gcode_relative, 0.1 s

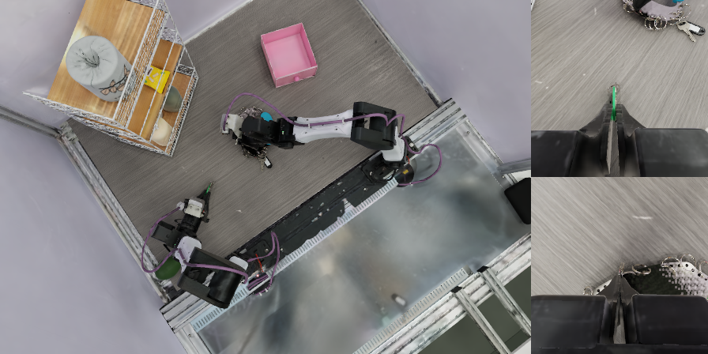R 354 71 32, 53 50 -69, 69 -73 0, 2. L 268 274 35, 54 -81 -24, -83 -56 2, 3. Camera 90 154 1181, 9 -6 -99, -58 -81 0

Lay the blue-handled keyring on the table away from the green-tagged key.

T1 G91 G1 X0.0 Y0.0 Z0.0 A0.0 B0.0 C0.0 S0.0
T2 G91 G1 X0.0 Y0.0 Z0.0 A0.0 B0.0 C0.0 S0.0
